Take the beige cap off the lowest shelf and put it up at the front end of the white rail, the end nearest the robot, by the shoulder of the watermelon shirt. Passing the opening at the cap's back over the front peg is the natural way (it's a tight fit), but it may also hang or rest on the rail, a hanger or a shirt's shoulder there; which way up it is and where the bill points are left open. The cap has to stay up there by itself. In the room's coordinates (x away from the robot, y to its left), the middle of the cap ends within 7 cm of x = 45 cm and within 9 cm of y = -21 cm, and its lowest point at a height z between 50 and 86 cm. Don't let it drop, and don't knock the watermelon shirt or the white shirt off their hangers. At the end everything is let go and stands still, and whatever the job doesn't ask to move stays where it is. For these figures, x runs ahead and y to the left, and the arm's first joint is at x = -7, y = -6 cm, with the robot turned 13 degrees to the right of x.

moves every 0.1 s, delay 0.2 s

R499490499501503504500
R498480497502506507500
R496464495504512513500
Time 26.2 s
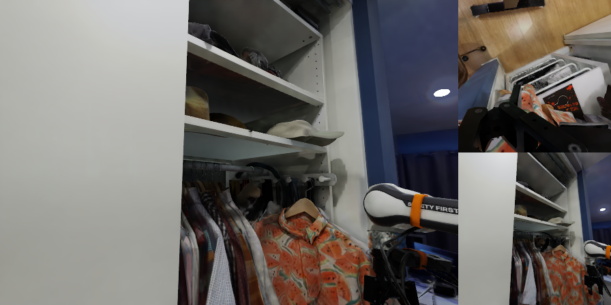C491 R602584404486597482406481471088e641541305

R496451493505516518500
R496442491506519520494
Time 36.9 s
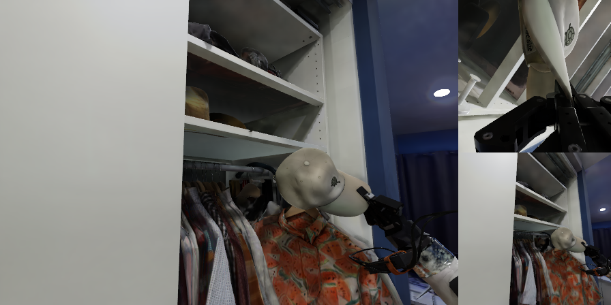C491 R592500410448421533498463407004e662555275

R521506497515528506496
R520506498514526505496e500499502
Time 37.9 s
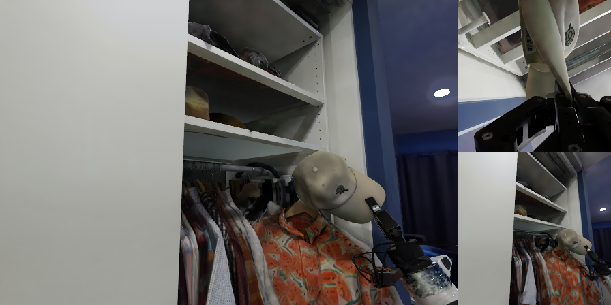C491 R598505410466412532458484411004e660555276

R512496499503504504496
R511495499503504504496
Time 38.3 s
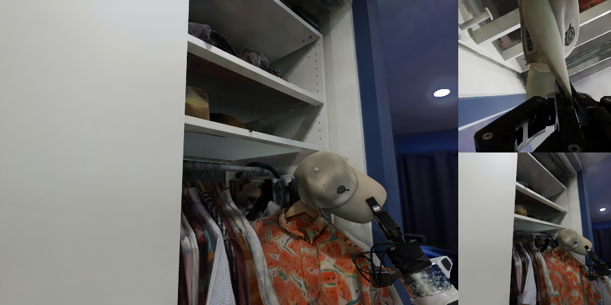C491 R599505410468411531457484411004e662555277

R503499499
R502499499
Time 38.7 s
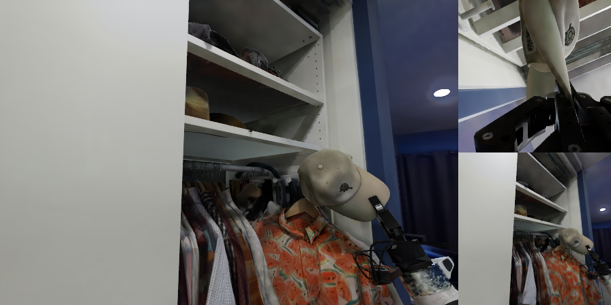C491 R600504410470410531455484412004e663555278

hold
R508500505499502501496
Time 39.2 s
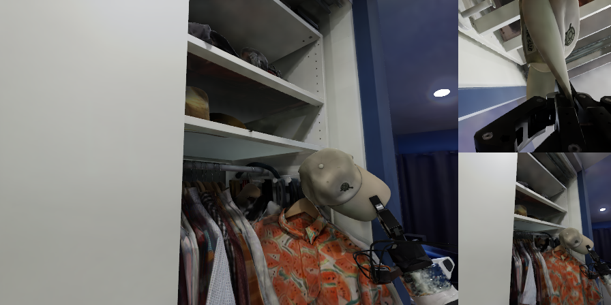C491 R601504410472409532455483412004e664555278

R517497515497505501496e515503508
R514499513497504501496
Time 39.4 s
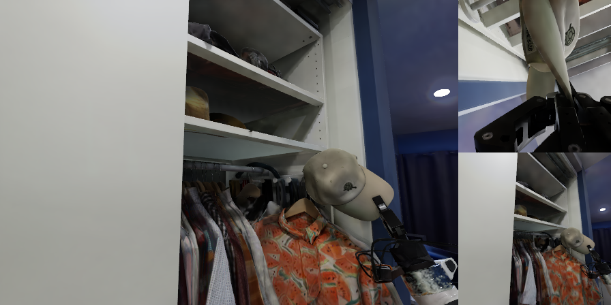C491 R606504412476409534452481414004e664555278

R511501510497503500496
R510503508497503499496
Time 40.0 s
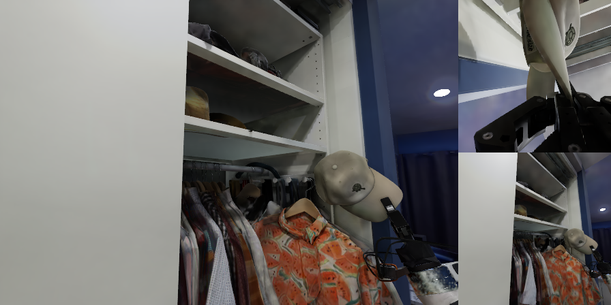C491 R612506416481409537448477417004e669557280

R501507496499500497496
R502508496499500497496e514511496
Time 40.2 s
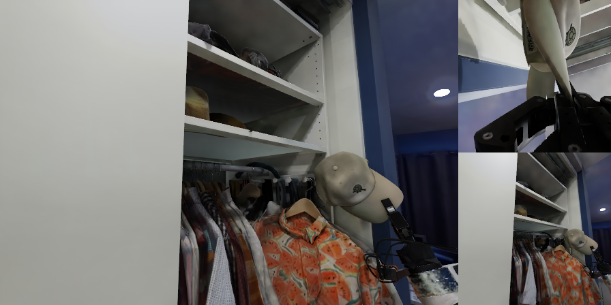C491 R612507415481409537449477417004e671558280

R503507496499500497496e514511497
R503505498
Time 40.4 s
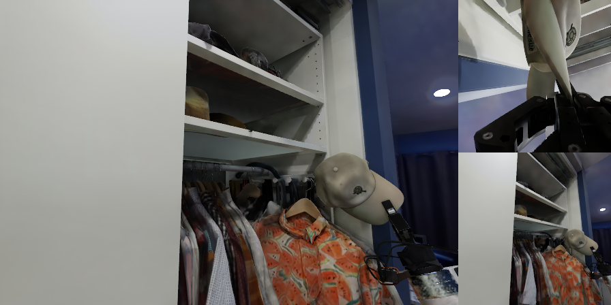C491 R612508415480409537449477417004e672558280

R502503498
hold
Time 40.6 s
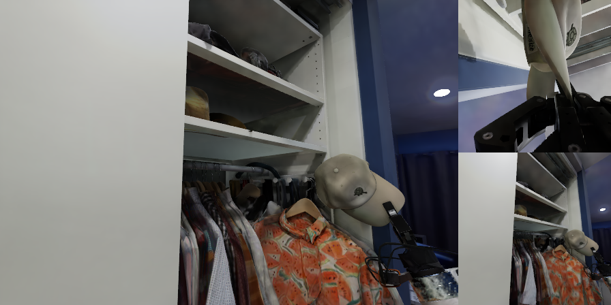C491 R613509414480409538449477417004e673559280

hold
hold
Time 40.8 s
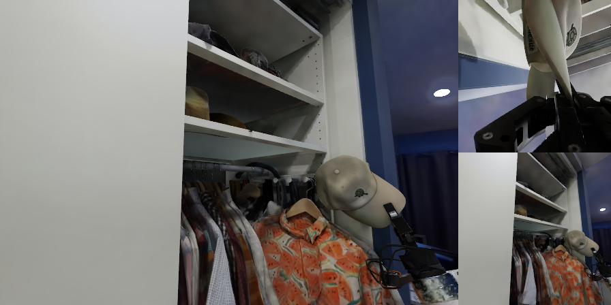C491 R613509414480410538449476417004e674560280

hold
hold
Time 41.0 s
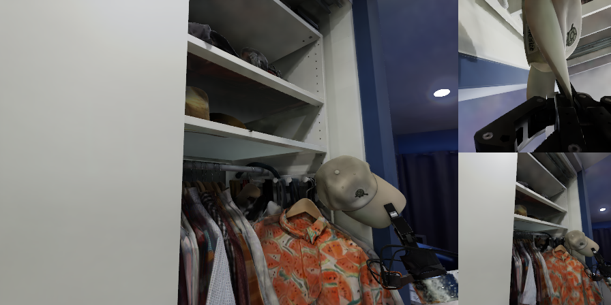C491 R613510414480410538449477417004e675560279

R499498501
R499498501
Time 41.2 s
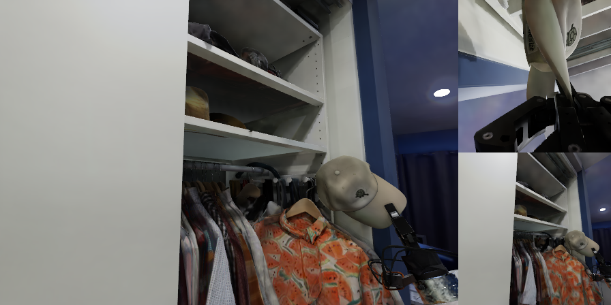C491 R613510414479410538448477418004e675561279

R498499502
R498499502
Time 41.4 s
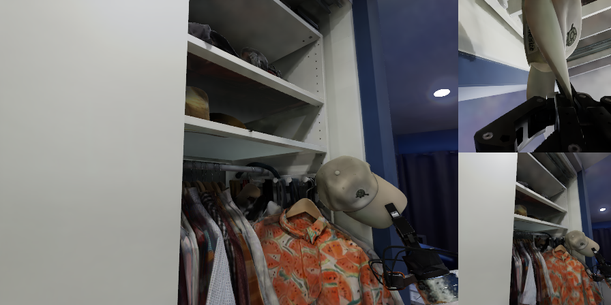C491 R613509414479410538448477418004e675561279

R498499502
R499499502
R499499502
R499499502
R499500502
R499500502
R500500502
hold
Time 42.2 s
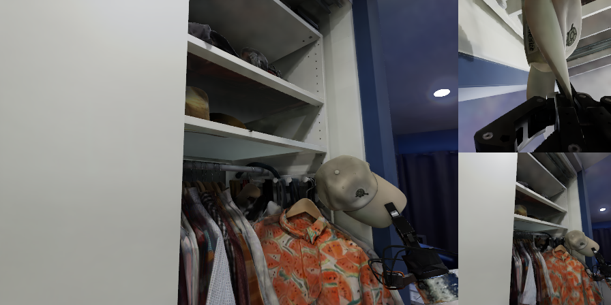C491 R613509414478410538448477417004e675561279

hold
hold
hold
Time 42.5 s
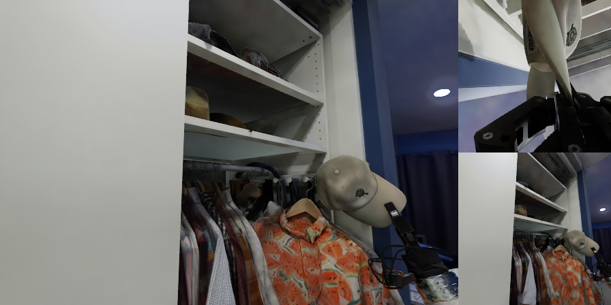C491 R613509414478410538448477417004e675561279

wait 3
R500500500500500500527
R500500500500500500527
R500500500500500500526
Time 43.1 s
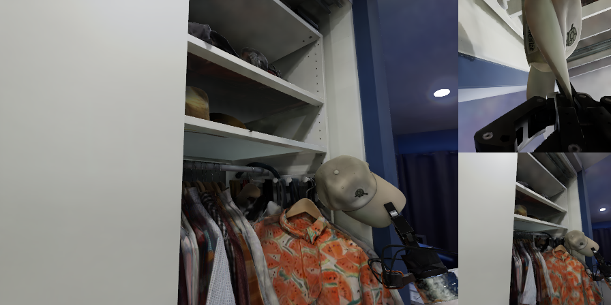C491 R613509414478410538448477417004e675561279

R500501500500500500517
R500501500500500500508
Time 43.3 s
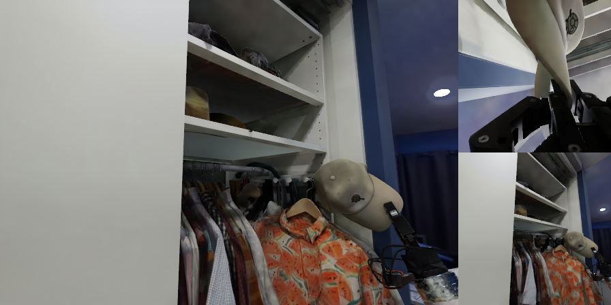C491 R613509414478410538448477417018e675561279

hold
hold
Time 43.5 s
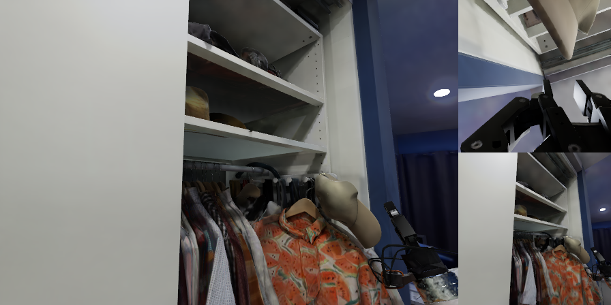C491 R613509414478410538448477417031e675561279

hold
hold
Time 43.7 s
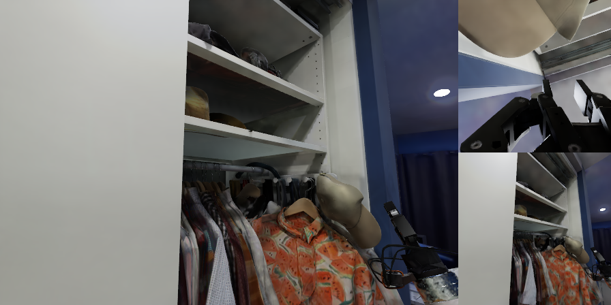C491 R613509414478410538448477417031e675561279

hold
hold
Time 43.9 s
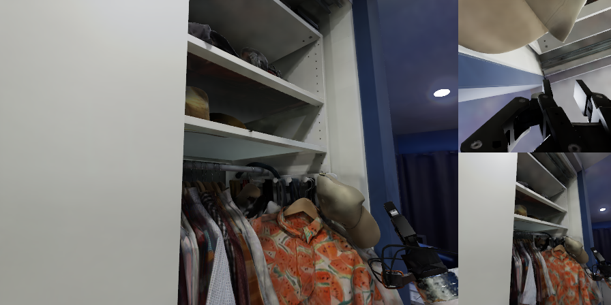C491 R613509414478410538448477417031e675561279

hold
R500506499500500500522
R500511498500500500522
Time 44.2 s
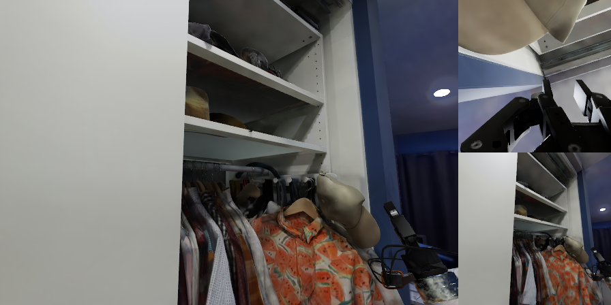C491 R613509414478410538448477418031e675561279

R500520496500500500520
R500528494500500501511
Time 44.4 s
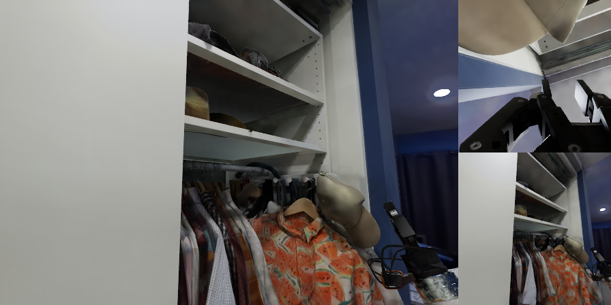C491 R613510414478410539448477418042e675561279

R497535487
R494540481502499501500
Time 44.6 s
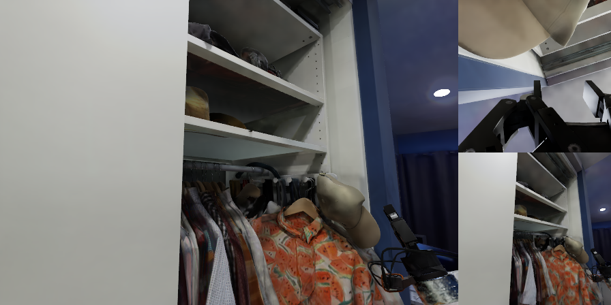C491 R612513415478411539448477418053e675561279

R488533470502498501500
R484524462502497501500e514522482
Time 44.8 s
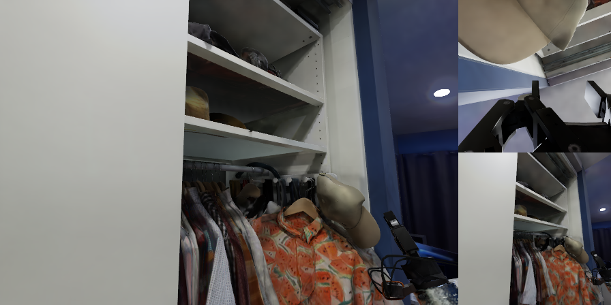C491 R611518414478411539449476417053e675561279

R484513459502497501500e517526480
R484505458503496501500
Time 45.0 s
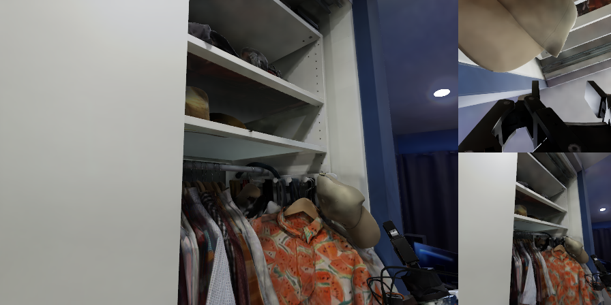C491 R609523411477411540451476417053e676562278

R488502464502497501500
R490501471
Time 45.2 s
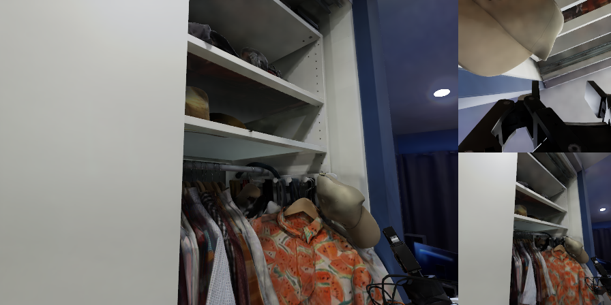C491 R606524406476411538453477415053e678564277

R494501480
R497501487
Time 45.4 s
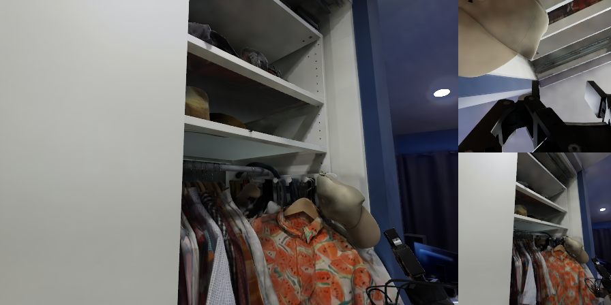C491 R604524403475410536454478414053e679566275

R499500492
R500500494
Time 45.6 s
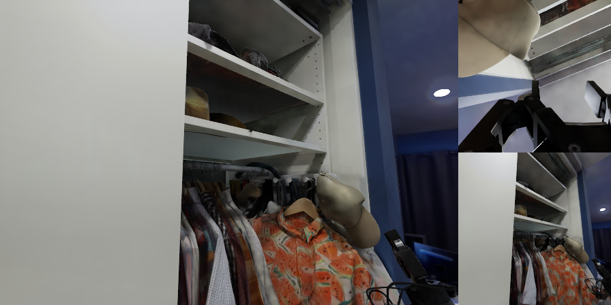C491 R604525401475410536455478414053e680567274

R499500495
R499500495
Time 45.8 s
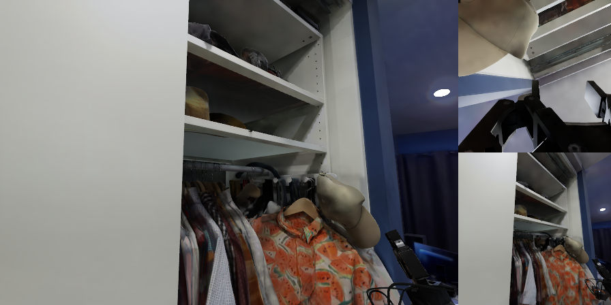C491 R604525401475410536455478414053e680568274

R500500495
R500500496
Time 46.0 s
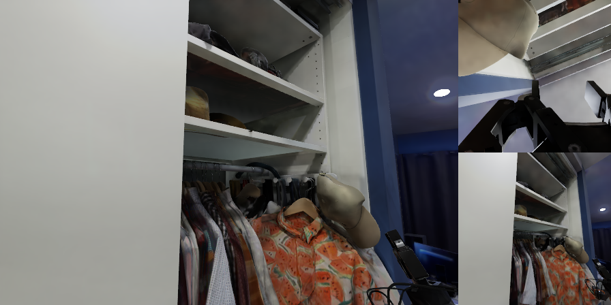C491 R603525400475410536454478414053e680568273

R501500497
hold
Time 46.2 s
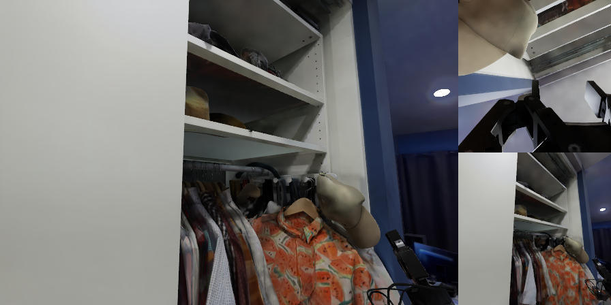C491 R603525400476410537454477414053e681569273

hold
hold
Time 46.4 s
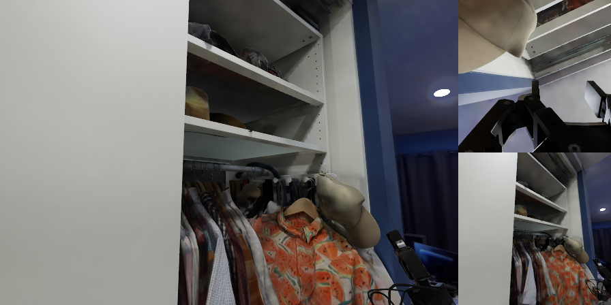C491 R604525399476410537454477414053e681570272

hold
hold
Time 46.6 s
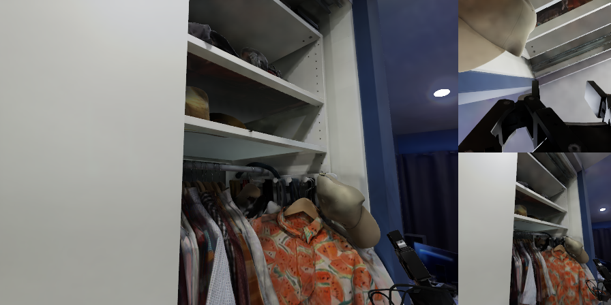C491 R604525399476410537454477414053e681570272

hold
hold
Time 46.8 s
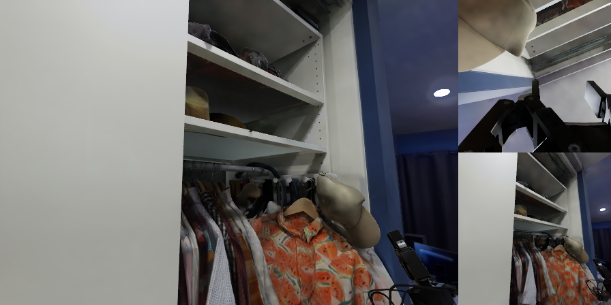C491 R604525399476410537454477414053e681570272

hold
hold
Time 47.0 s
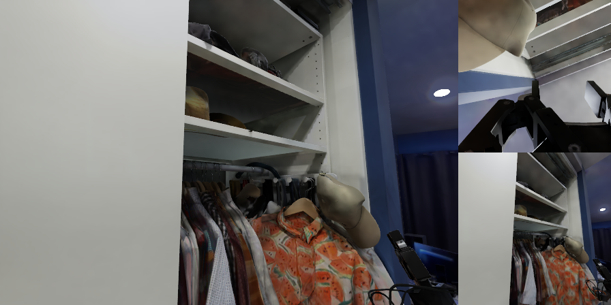C491 R604525399476410537454477414053e681570272

hold
hold
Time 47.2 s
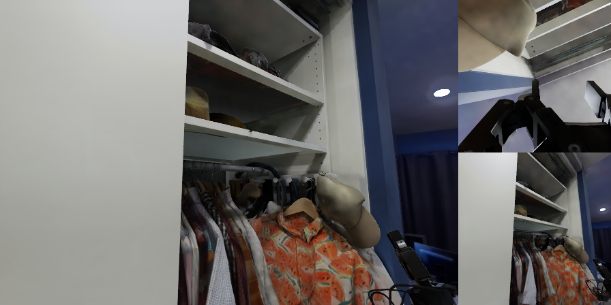C491 R604525399476410537454477414053e681570272

hold
hold
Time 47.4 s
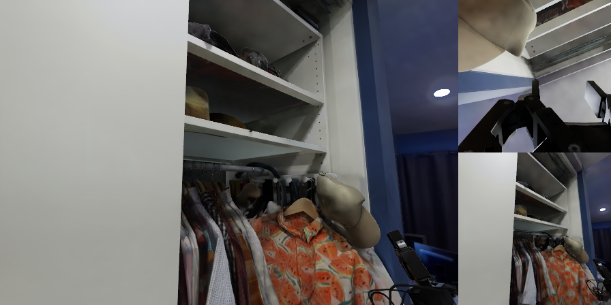C491 R604525399476410537454477414053e681570272

hold
hold
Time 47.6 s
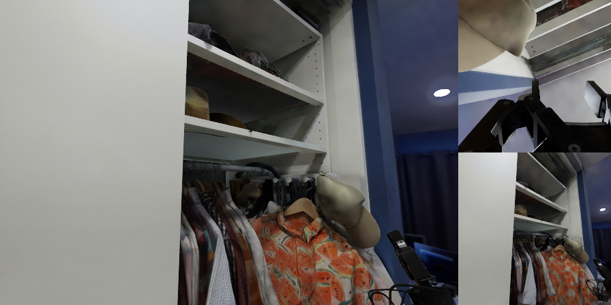C491 R604525399476410537454477414053e681570272

hold
hold
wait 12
done
